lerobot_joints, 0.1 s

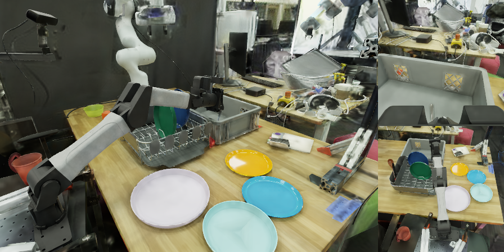R joints 11 159 139 6 -3 -1, 728 153 138, 94 24 -23, 25 -97 0, 11. Camera 75 -520 487, 52 74 -42, 81 -58 -4
{"j1.pos": 11.2, "j2.pos": 159.2, "j3.pos": 139.3, "j4.pos": 6.3, "j5.pos": -3.1, "j6.pos": -0.9, "grip.pos": 15}

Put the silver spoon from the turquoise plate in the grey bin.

{"j1.pos": 10.4, "j2.pos": 161.3, "j3.pos": 142.0, "j4.pos": 5.0, "j5.pos": -2.4, "j6.pos": -0.7, "grip.pos": 0}
